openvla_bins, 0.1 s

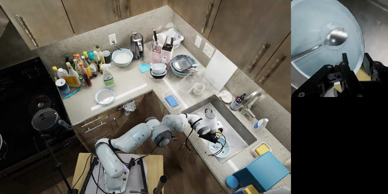R 555 359 1574, 27 66 70, -80 -25 54, 32. Camera 1604, 1 -55 -83

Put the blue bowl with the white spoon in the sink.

129 119 114 128 128 128 92
